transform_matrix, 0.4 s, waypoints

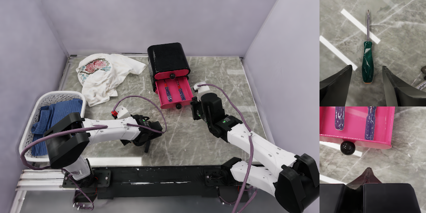R 289 -168 137, 79 27 -55, 33 -94 2, 0. L 198 146 74, 57 51 -65, 66 -75 -1, 52. Camera -123 9 860, 50 -2 -86, -2 -100 2
right matrix: 0.512 0.328 0.794 0.289 0.194 -0.944 0.265 -0.168 0.837 0.018 -0.547 0.137; gripper: 0.000
left matrix: 0.492 0.659 0.569 0.198 0.422 -0.752 0.506 0.146 0.761 -0.009 -0.648 0.074; gripper: 0.052

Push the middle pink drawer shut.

right matrix: 0.358 0.410 0.839 0.310 0.171 -0.912 0.373 -0.158 0.918 0.010 -0.396 0.107
left matrix: 0.486 0.662 0.570 0.197 0.423 -0.749 0.510 0.147 0.765 -0.007 -0.644 0.074; gripper: 0.053
